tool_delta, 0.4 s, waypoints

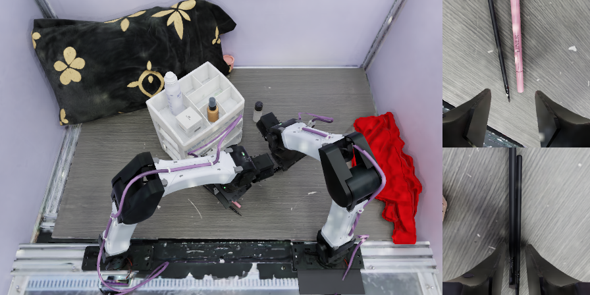R 206 948 476, 43 87 25, 49 0 -87, 23. L 15 906 345, -21 94 25, 73 -1 68, 49. Camera 966, -1 87 49, 100 1 0

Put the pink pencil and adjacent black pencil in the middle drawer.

R502502497500500500499 L505495543502514499501
